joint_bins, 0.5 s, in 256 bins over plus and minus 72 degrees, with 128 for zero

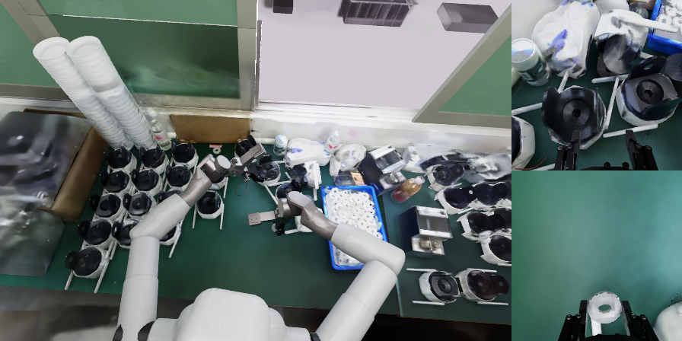R joints 91 41 -108 -97 22 39 61, 406 -135 68, -1 11 -99, 99 17 0, 41. L joints -74 15 73 -55 -46 39 -36, 621 -56 158, 31 -66 -68, -90 -44 2, 56. Camera 79 -39 1172, 48 1 -88, 6 -100 2

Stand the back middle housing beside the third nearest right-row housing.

130 128 125 128 131 128 126 0 128 121 131 140 129 121 125 205
